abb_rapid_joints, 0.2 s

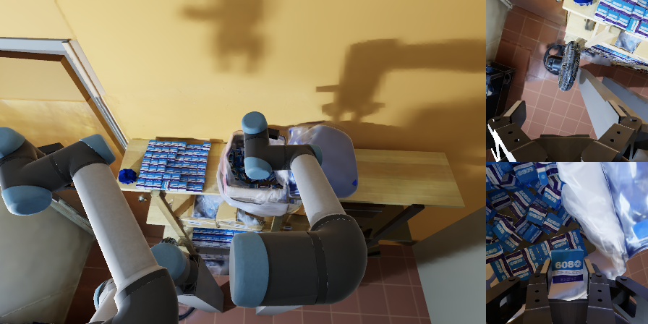R joints -176 -97 128 -122 -100 24, 382 -91 195, 4 -17 -98, -34 -93 15, 33. L joints -143 -117 116 -90 -91 18, 163 498 355, 2 0 -100, 33 -95 0, 85. Camera -151 -36 1126, 51 3 -86, 5 -100 0
T_ROB_R: MoveAbsJ [-175.6,-97.3,127.7,-121.9,-100.3,23.7], vmax, fine, tool0;
T_ROB_R: g_MoveTo 32.8;
T_ROB_L: MoveAbsJ [-143.3,-117.2,115.8,-89.9,-90.5,17.9], vmax, fine, tool0;
T_ROB_L: g_MoveTo 84.9;

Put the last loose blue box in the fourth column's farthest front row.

T_ROB_R: MoveAbsJ [-173.0,-98.9,123.0,-115.4,-100.5,26.3], vmax, fine, tool0;
T_ROB_R: g_MoveTo 0.4;
